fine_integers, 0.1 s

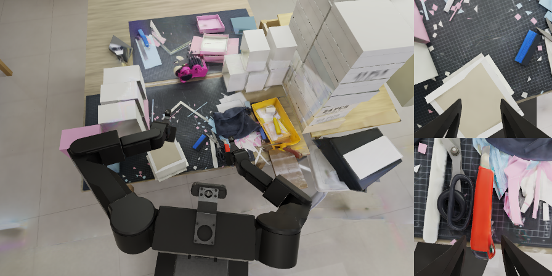R 436 -101 54, 36 14 -92, 37 -93 0, 42. L 453 223 196, 30 -2 -95, -8 -100 0, 46. Camera -84 -2 1266, 45 3 -89, 10 -99 2
43574,-10065,5421,-29604,-5611,-5909,4179,45276,22287,19592,30920,-1188,4812,4639

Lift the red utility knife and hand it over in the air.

43275,-10064,5114,-29607,-5627,-5806,4266,45261,22270,19574,30922,-1169,4811,4629
